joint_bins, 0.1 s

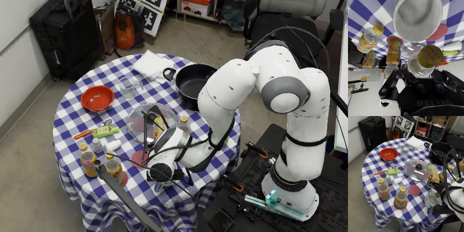R joints 23 15 16 -136 -73 123 145, 470 178 151, 50 -55 -67, 74 67 0, 59. Camera -29 715 1276, 38 -48 -79, -78 -63 0

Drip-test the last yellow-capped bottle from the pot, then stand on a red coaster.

119 127 129 133 156 139 100 58
